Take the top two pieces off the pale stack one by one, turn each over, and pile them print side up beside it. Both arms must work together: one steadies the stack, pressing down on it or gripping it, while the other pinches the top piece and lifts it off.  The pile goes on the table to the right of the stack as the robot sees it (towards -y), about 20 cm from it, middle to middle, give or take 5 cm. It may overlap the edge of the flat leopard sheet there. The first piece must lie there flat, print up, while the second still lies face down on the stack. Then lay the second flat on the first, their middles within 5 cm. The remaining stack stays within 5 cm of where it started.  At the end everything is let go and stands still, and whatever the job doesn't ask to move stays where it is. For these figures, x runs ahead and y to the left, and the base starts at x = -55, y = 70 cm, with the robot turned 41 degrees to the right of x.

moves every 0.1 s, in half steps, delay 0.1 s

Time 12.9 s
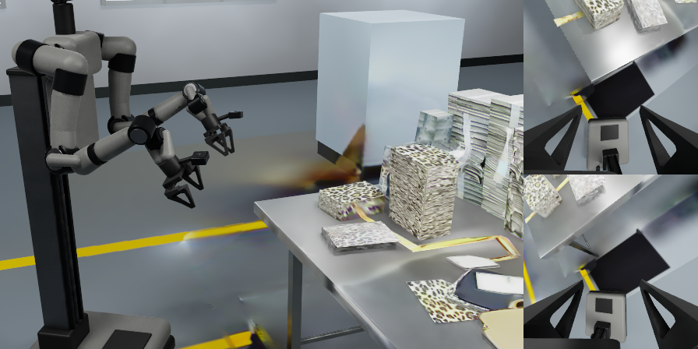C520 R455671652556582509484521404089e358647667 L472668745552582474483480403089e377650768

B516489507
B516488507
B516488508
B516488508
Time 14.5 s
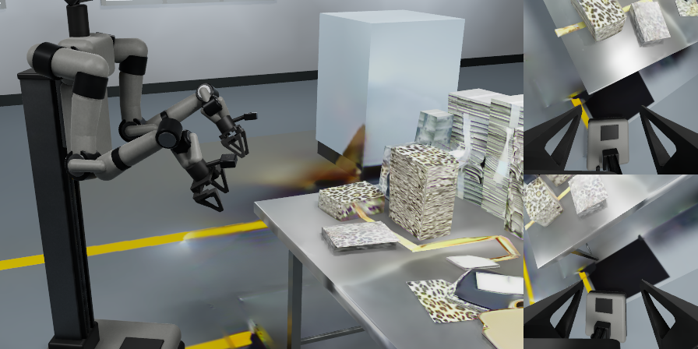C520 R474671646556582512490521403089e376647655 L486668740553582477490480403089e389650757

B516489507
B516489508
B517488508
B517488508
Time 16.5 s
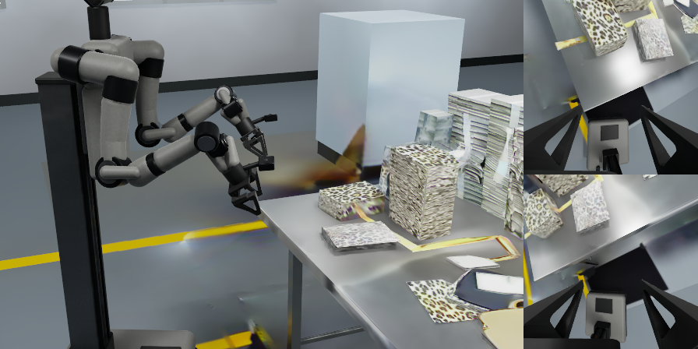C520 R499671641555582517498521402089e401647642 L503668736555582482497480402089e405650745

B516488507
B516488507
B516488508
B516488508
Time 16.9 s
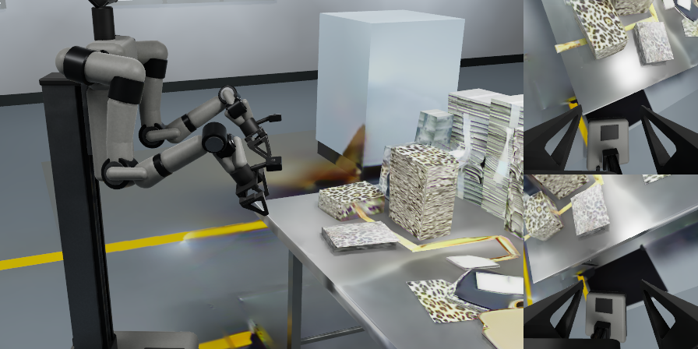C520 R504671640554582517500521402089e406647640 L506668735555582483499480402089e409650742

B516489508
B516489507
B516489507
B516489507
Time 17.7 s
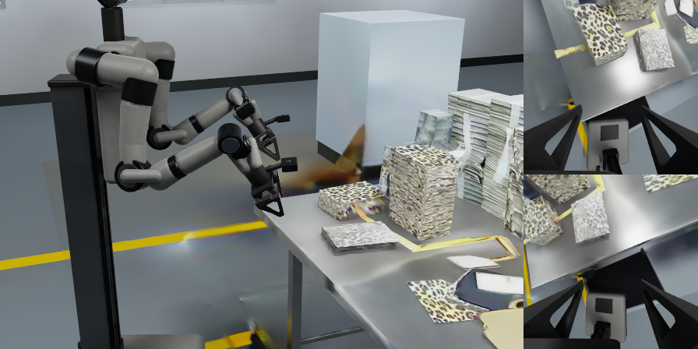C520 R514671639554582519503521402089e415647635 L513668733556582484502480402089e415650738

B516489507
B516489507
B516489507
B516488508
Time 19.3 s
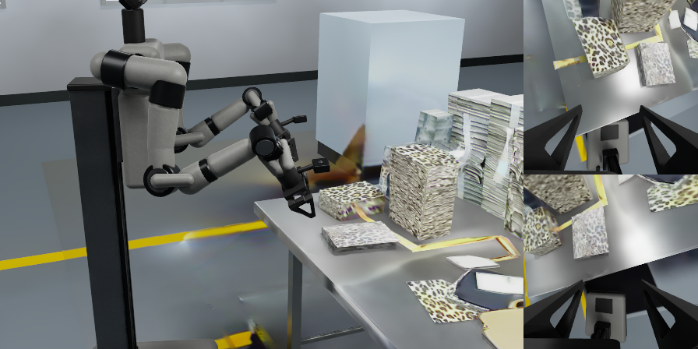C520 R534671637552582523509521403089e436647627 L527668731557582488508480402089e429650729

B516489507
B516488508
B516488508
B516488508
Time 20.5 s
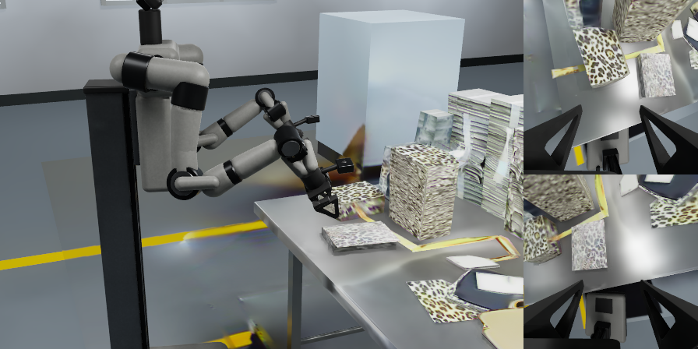C520 R549671636551582525514521403089e452647622 L538668730557582491513480403089e440650724

B516488507
B516488507
B516489508
B516489508
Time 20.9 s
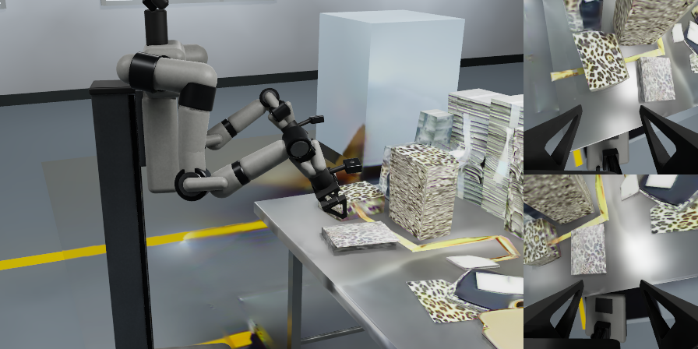C520 R554671636551582526515521403089e457647620 L541668730557582492515480403089e444650722

B516489508
B516488508
B516488507
B516488507
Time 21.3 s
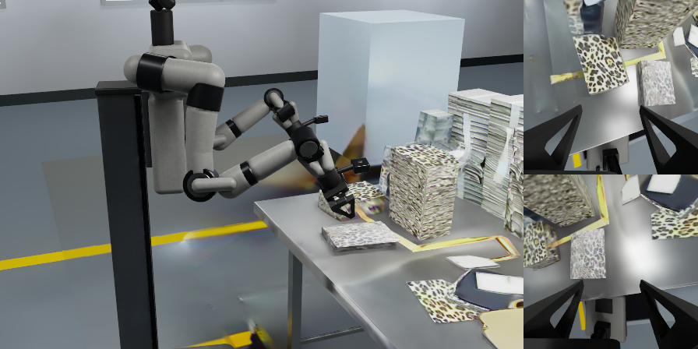C520 R559671636550582527517521404089e462647619 L545668730557582493516480403089e447650720

B516488507
B516488507
B516488508
B516489508
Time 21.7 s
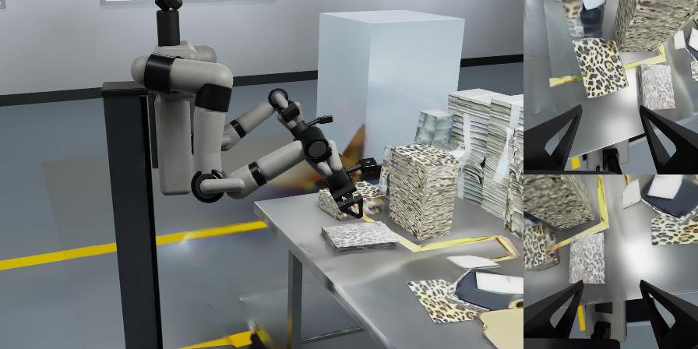C520 R564671636550582527518521404089e468647617 L548668730557582493518480404089e451650718

B516489508
B516489508
B516488507
B516488507
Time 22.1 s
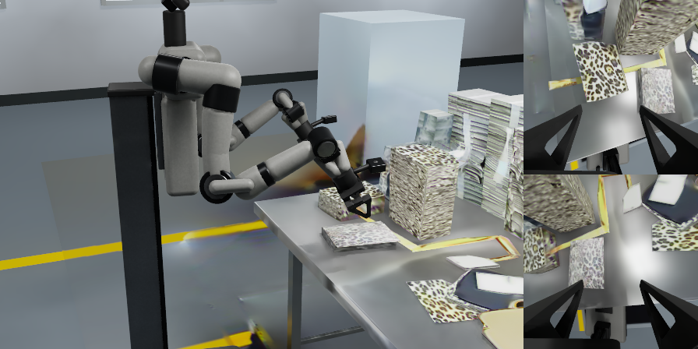C520 R569671637549582528520521404089e473647616 L552668730558582494519480404089e455650717

B516488507
B516488507
B512491505
B507494503
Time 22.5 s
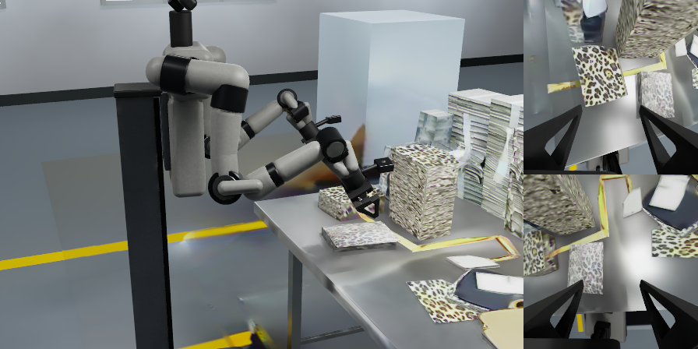C520 R574671637549582529521521405089e478647615 L555668730558582495521480404089e458650715

B504497502
hold
hold
hold
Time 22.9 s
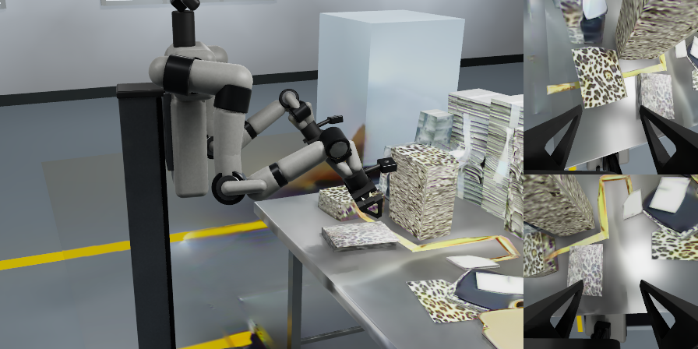C520 R575671637549582529522521405089e479647614 L556668730558582495521480404089e459650715

hold
R499512504509500504460 L509514479500508500460
R498526508517500506460 L517530459498514500460
R498538510525500508460 L522544446498520502460
R501538506525500506479 L523542450500520500460
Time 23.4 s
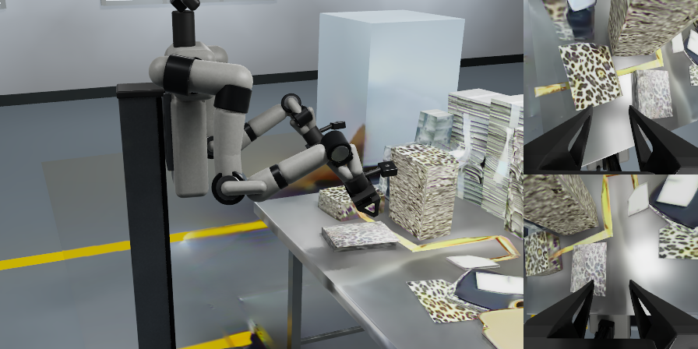C520 R575674639546580538522531408039e479647614 L558674722556582489514478403040e459650717

R496542507525500508495 L525538450500520498460e506494510
R497540505525500508500 L523540452500520500476e509494504
R499540506525500508500 L524540446498520500500
R497540503523500507500 L529534443496522499500
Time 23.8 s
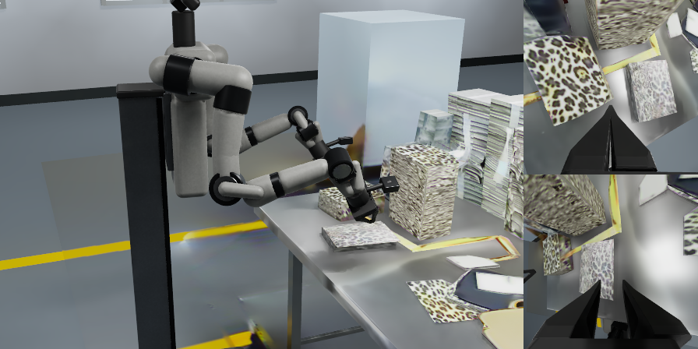C520 R574682642541575552520549415034e478647612 L563683711554582480500477403000e460649720

R499538504523500507500 L527536451498520500500
R499538504523500507500e503488470 L524540456500520498500
R499536504523500507500e505486470 L523536454500520498500
R500522500513500505500 L514522474500512500500
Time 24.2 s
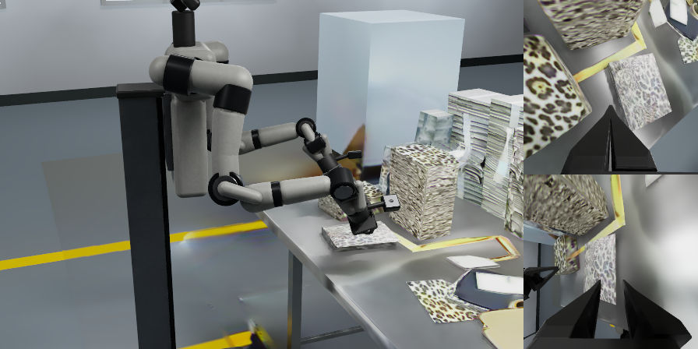C520 R573691642538568563516563424034e478646609 L567691700551581471486475404000e464646722

R503512505512500503500 L515514481500510500500
R506506510512500501500 L515516477500510498500
R505512507512500501500 L516516475500510498500
R501512504510498502500 L511512480500508500500
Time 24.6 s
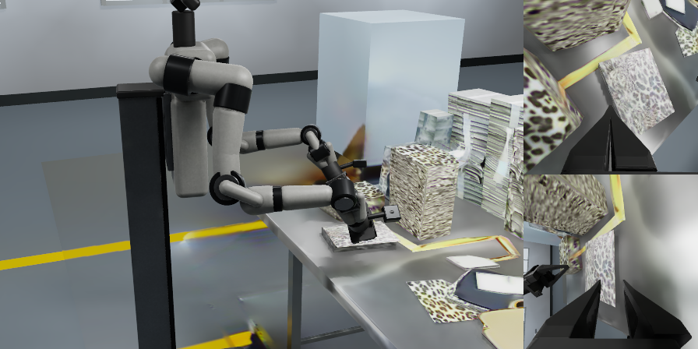C520 R573694643536563569514569429034e479645607 L569696696549582469481475405000e468645724

R503508503508498502500 L512506484498506500500
R506502501 L512502484498506498500
R505502503504500499500 L509502486500506498500
R503504505506500499500 L507504485
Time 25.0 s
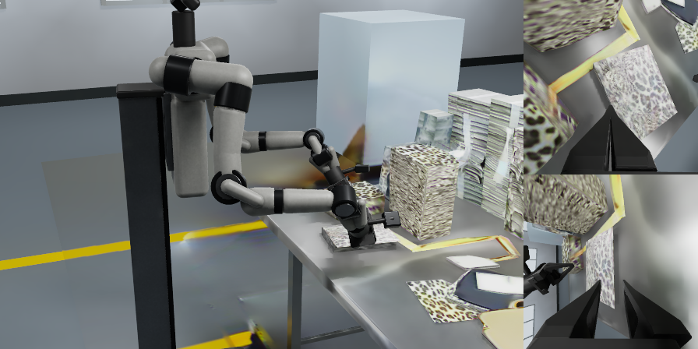C520 R573696644535561571513572432034e479644606 L570698693547582467477475406000e470643724

R502506502506500499500 L509504488498504498500
R504504501 L509502486498506498500
L506500491
R504498501 L505496497
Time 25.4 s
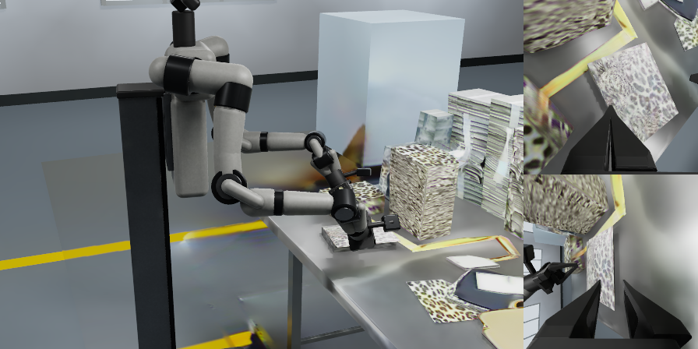C520 R573698644535559573513574434034e480644606 L571700692546582465475475407000e471643724

R504496499 L505494497
R504496499 L505494497
R504496501 L505494497
R504496501 L505494497
R502496500 L502496498
hold
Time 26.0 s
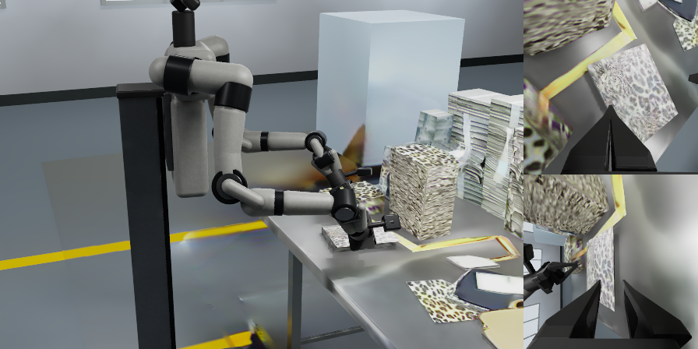C520 R573698644535559573513574434034e480644606 L572699691547581465474475407000e471642724

Re504494491
Re504494493
hold
R501502494
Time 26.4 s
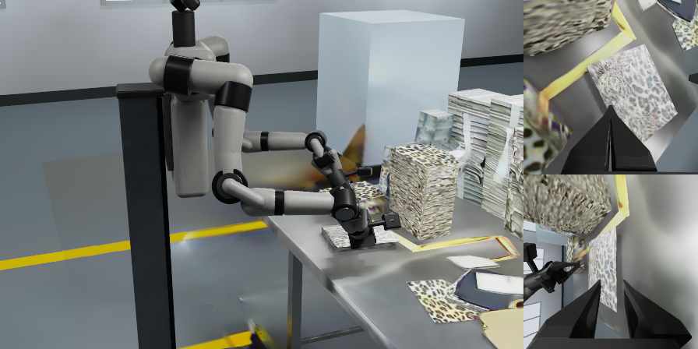C520 R573697645535557574514575435034e480644605 L572699691547581465474475407000e471642724

R499502496
hold
hold
hold
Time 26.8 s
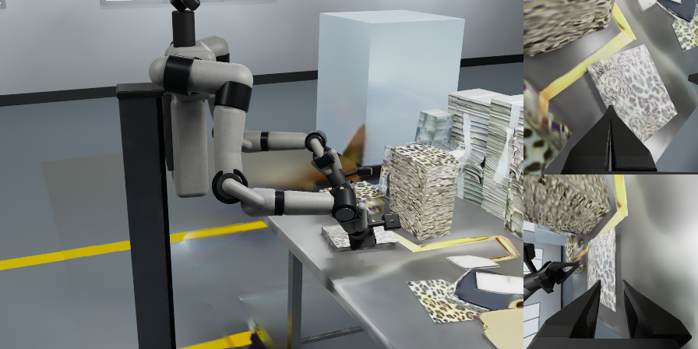C520 R573697645535558574514574435034e480643605 L572699691547581465474475407000e471642724

R492518510518500504500 L500512498
R485536521531498507500 L501524496
R479544528537498508500 L499530494500502502500
R484536527531498507500 L500522490
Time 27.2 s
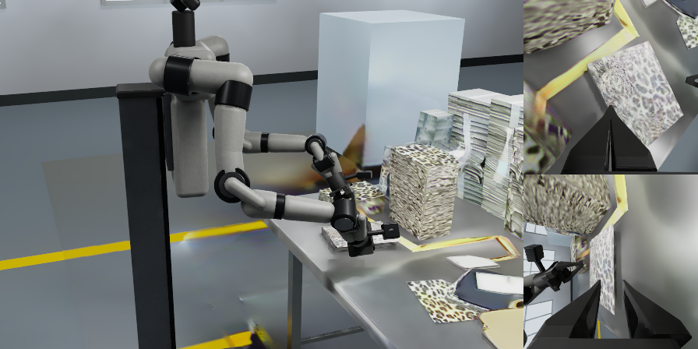C520 R570704647533547582510585448034e482642605 L572703691546582465474475407000e472642723

R494520519524498503500 L504512493498502500500
R507504522513498499500 L503508495
R511498525 L502508498
R512496527 L502508498
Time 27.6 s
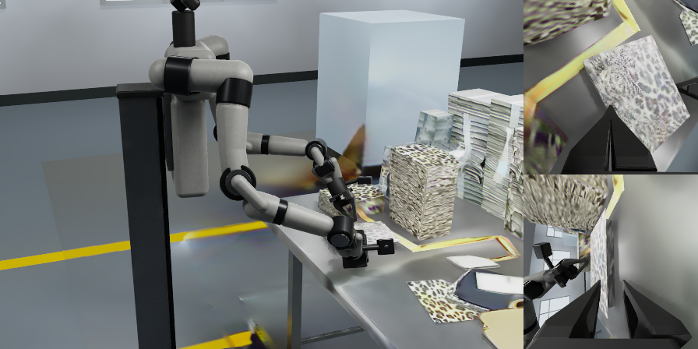C520 R570707649532540586509589455034e485641605 L572706691546581464473474407000e473642723

R505498522 L502504498
R502500517 L498502498
R505500515 L492508500
R506500520 L489512502
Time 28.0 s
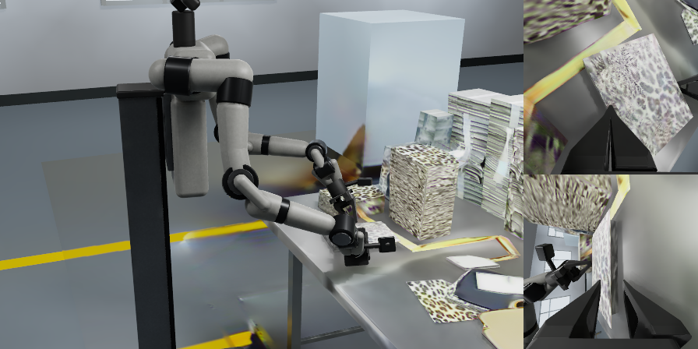C520 R571708652532539586509589456034e486641607 L573707690546581464473474407000e473642723

R504500517 L490510500
R503498515 L490508500
R503500513 L492508500
R502500511500500500466 L492508500
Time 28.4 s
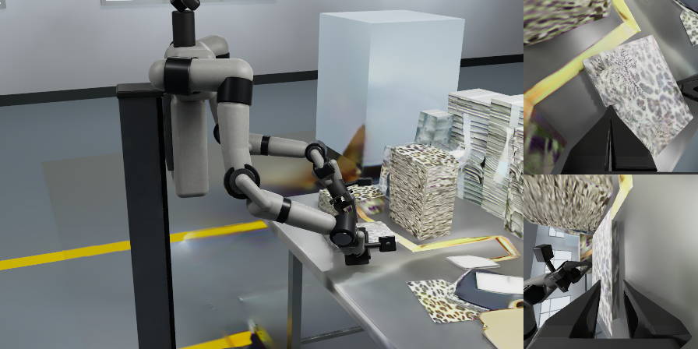C520 R572708654532539587509590457034e487641608 L573707690547580464473474407000e473642723

R502498509500500500466 L492506500
R501498506502500498480 L492506500
R501498506502500498492 L492506500
R501496506502500498492 L494506501
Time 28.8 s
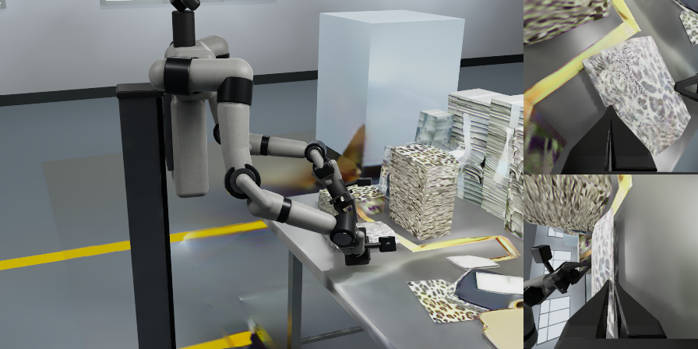C520 R572709654532539586509589456008e487641608 L572707690547580464473474407000e472642723

R501498506500498500492 L496504501
R499498506 L496502501
R499498504 L496502501
hold
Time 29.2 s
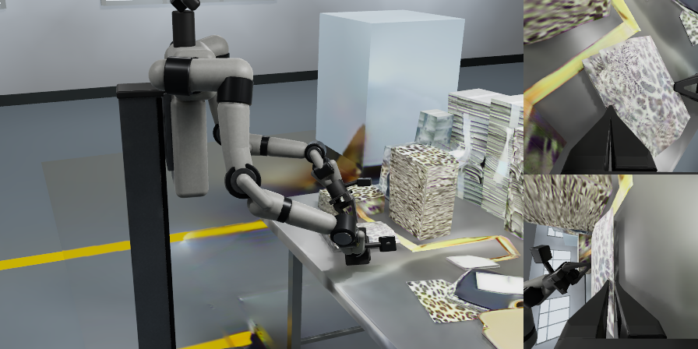C520 R572709655531539586509589456008e487641609 L572707690547580464473474407000e472642723

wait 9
L498502502
L494504501
R501480496 L496504501
R499462494498502500492 L496504501
R504442482491502496492 L496504499
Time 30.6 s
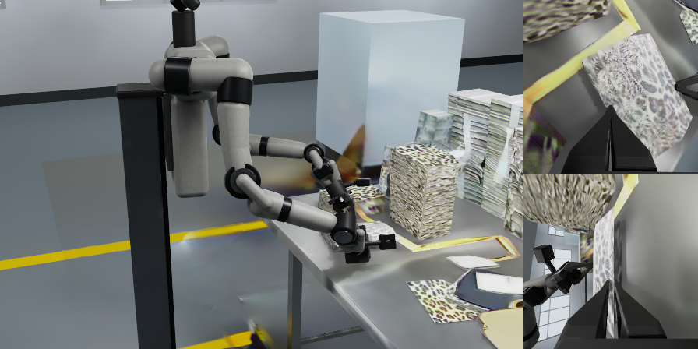C520 R572704657530538587511590457008e486642608 L572707690547580464473474407000e472642723

R503442466484502497492 L498504500
R508446455478500497492 L498504500
R516448446474500496492 L496504499
R517458451476500497492 L498502500
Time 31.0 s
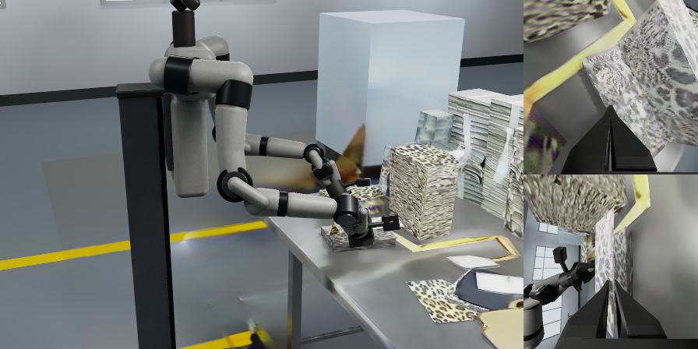C520 R574693651531548582514583446008e483642606 L572708690548580464473474407000e472642723

R520464445477498495492 L498504500
R524464438475496494492 L496504499
R529464433473498492492 L498502500
R534470430473498492492
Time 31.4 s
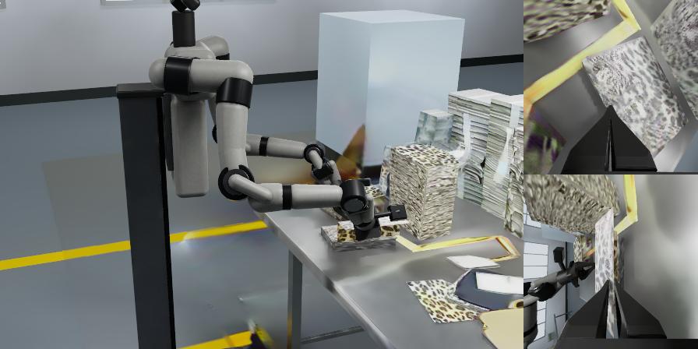C520 R577687641531558575518574435008e485639601 L572708690548580464473474407000e472642723

R531482427475498494492
R529484426477498495492
R530486431479496493492
R532492431479494493492e526448459 L498502500
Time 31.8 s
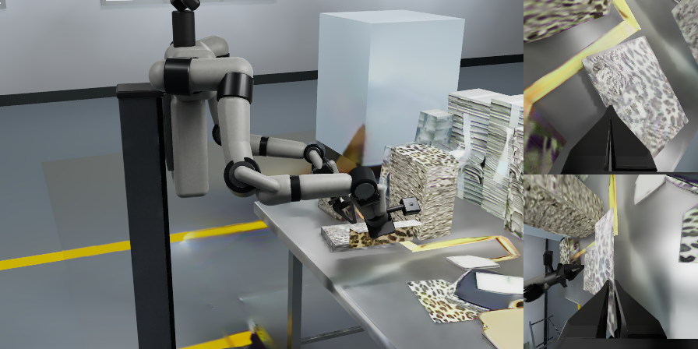C520 R582684628532568566522562425008e489632595 L572708690548580464473474407000e471642723

R534492428481496494492e526448465
R539490425479498491492
R543494427477498491492
R539496437479496491492 L496502499
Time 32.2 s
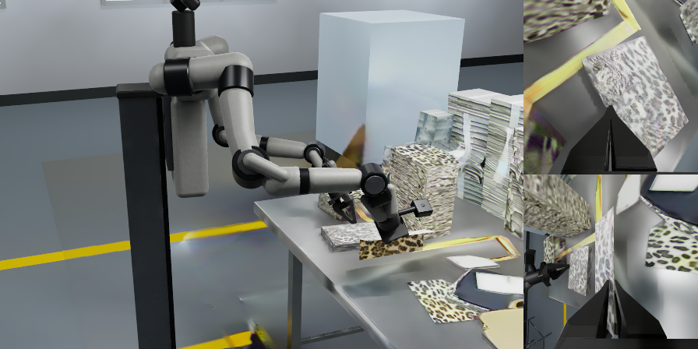C520 R589685615533576557526550418008e495624590 L572708690548580464473474407000e471642723

R541496435481496492492
R543496434481498492492
R540496437481498492492
R529492461489498494492
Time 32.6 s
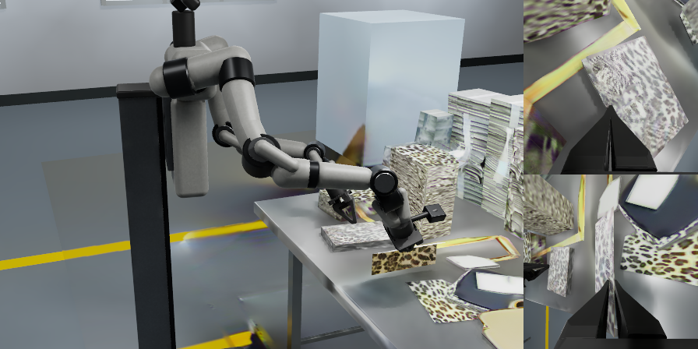C520 R595687603535581547530538413008e500618590 L572708690548580464473474407000e471642723

R525492471491498494492
R524498473491500494492
R523498472491500494492
R520496482493498494492
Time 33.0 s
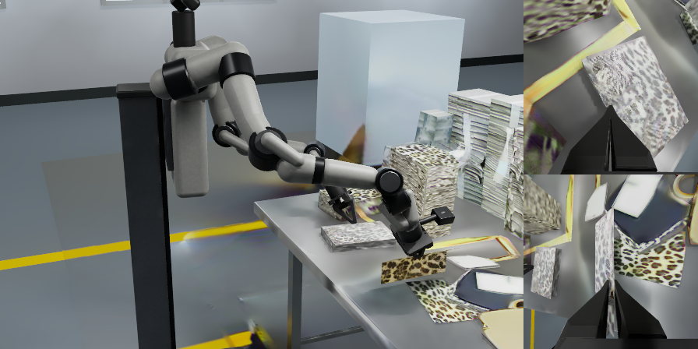C520 R599687597537583542532531410008e503614591 L572708690548580464473474407000e471642723

R518496485495498497492
R515496487 L498502500
R515494489497500497492
R514494491497500495492
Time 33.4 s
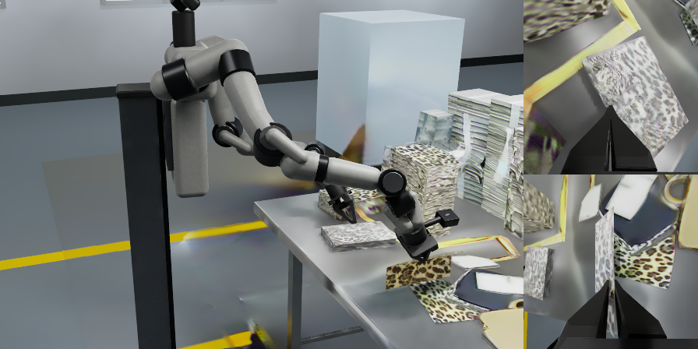C520 R601688594537584539533528410008e506612592 L572708690548580464473474407000e471642723

R515496489495498495492
R510498490
R507494495
R508492500 L496502499
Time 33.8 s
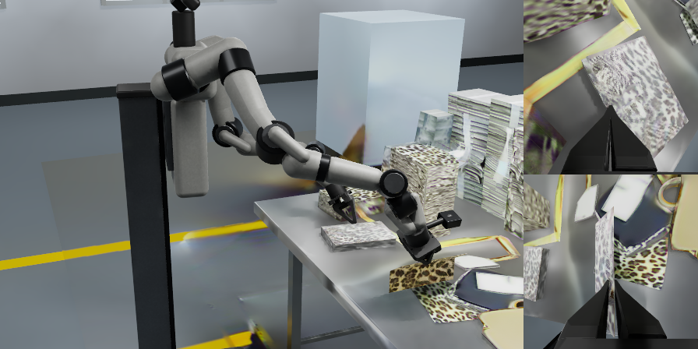C520 R602688592538584538534525409008e507612593 L572708690548580464473474407000e471642723

R506494499 L498502500
R504494501
R504494501
R502496498
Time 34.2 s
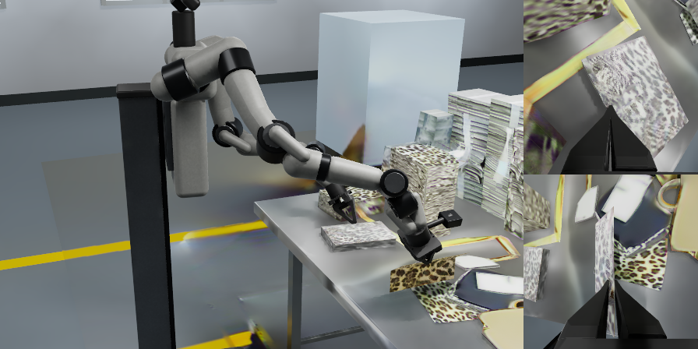C520 R602688592538584538534525409008e506613593 L572708690548580464473474407000e471642723

R502496498
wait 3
R497500514491500496492
R492502529483502494492
R477510546473502494492
R464522550466502495492 L498502500
R462524553465500492492 L498502500
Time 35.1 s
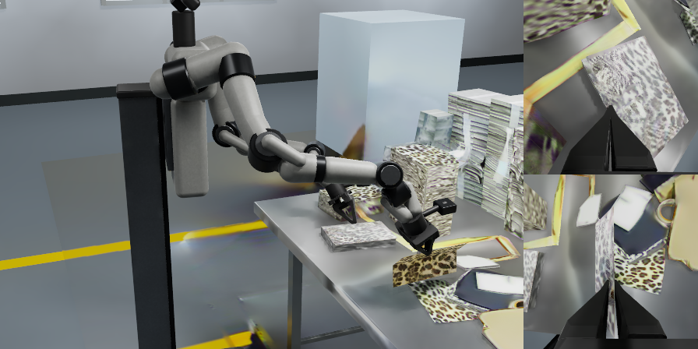C520 R602687601546586523535506407008e501618592 L572708690548580464473474407000e471642723

R466518554465500490492
R468516552465502490492
R470518553465502490492
R474518545465500490492
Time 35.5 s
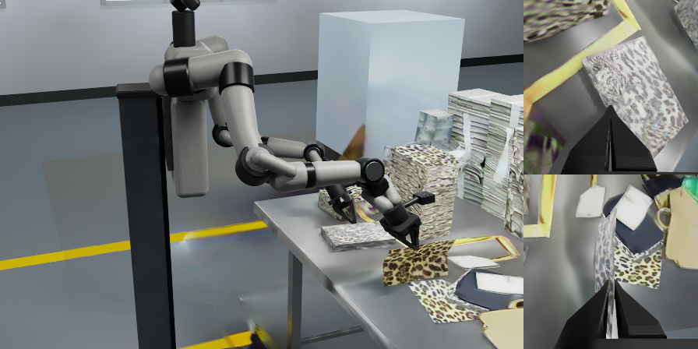C520 R598688612554584502534480408008e495627594 L572708690548580464473474407000e471642723

R473518539465500490492
R478514536463502490492 L496502499
R482510537464502488492e482546555
R482512537466502488492e480548563
